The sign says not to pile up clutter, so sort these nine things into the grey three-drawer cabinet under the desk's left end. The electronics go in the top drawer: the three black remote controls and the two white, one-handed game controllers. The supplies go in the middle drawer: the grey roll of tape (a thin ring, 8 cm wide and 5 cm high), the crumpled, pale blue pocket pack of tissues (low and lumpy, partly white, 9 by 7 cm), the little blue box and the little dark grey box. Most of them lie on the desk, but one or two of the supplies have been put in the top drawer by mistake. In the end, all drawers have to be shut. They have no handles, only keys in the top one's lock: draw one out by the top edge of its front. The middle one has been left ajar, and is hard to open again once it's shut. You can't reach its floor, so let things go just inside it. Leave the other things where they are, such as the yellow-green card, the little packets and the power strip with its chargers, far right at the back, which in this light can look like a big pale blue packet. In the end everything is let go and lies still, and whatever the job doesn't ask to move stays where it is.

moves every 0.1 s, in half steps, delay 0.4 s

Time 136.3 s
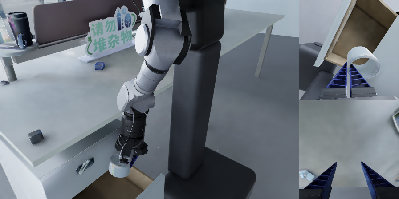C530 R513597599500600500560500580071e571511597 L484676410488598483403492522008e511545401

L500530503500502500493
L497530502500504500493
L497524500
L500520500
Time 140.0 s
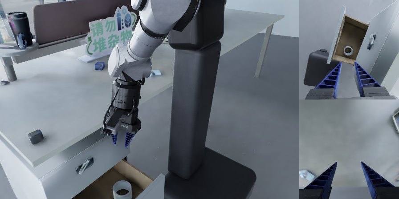C530 R513597599500600500560500580071e571511597 L477635402484597483406491534040e511512380

L471460566508518497500e464494500
L477474559508516497500e470504501
L473482562506516498500
L475488568508518497500
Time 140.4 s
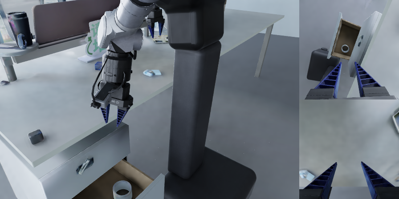C530 R513597599500600500560500580071e571511597 L470614408485598485407491537040e504498377

L478490569508518497500
L479490564506518495500
L479490570508518494500
L479490564508516497500
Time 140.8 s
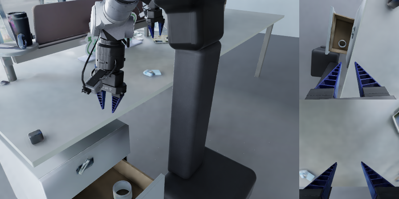C530 R513597599500600500560500580071e571511597 L466610421486599491412492547040e495499378

L482490565505518496500e458532518
L484490571505518493500
L483490569508516497500
L488492565505516496500
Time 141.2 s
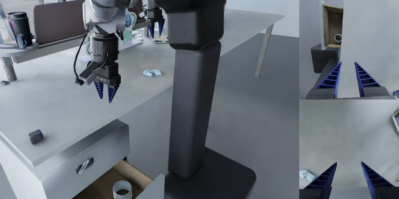C530 R513597599500600500560500580071e571511597 L462608432489599496417493555040e486503380

L496492569505518493500
L493492569506518495500
L501492566506516495500
L507492571505518493500
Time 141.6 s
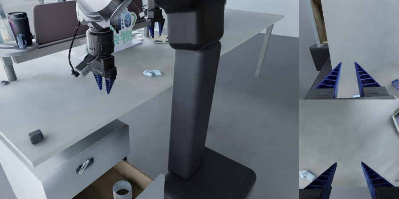C530 R513597599500600500560500580071e571511597 L460607447494600501424494565040e476510385

L508494568505516493500
L513494569505516493500
L522496567505518493500
L522496564505516493500e484550548
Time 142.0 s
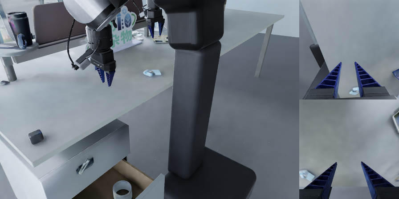C530 R513597599500600500560500580071e571511597 L460605459498600505432495573040e469517391

L527496560502516493500e488548550
L534496562504516492500
L534496560505516493500
L538498554503516495500
